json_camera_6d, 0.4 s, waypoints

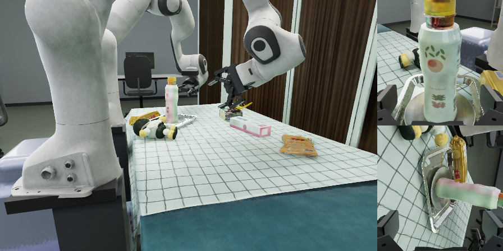R 101 -114 868, -66 33 67, -39 -92 7, 85. L -43 -158 1153, -40 46 -79, -91 -10 40, 85. Camera 280, -1 -96 -26
{"right": {"position": [0.101, -0.114, 0.868], "rotation": [-0.639, 0.213, -0.739, -0.388, -0.919, 0.071], "gripper": 0.085}, "left": {"position": [-0.043, -0.158, 1.153], "rotation": [-0.103, -0.880, -0.464, -0.911, -0.103, 0.398], "gripper": 0.085}}

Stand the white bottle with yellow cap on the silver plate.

{"right": {"position": [0.101, -0.114, 0.868], "rotation": [-0.639, 0.213, -0.739, -0.388, -0.919, 0.070], "gripper": 0.085}, "left": {"position": [-0.043, -0.157, 1.153], "rotation": [-0.103, -0.880, -0.463, -0.910, -0.105, 0.402], "gripper": 0.085}}
